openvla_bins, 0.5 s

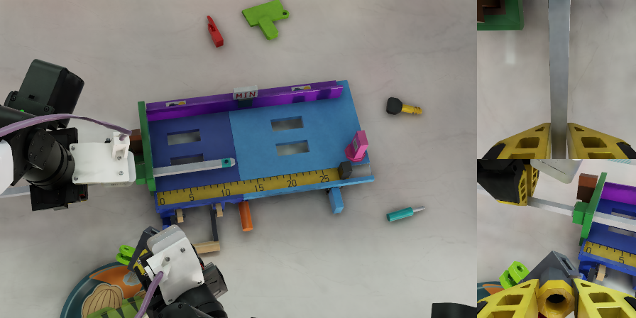R -105 122 773, -51 -56 65, 84 -48 24, 22. L -228 33 830, 5 24 97, 16 96 -25, 11. Camera 859, 4 -41 -91

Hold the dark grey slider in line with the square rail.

128 128 128 128 128 128 0 133 127 128 128 128 128 24
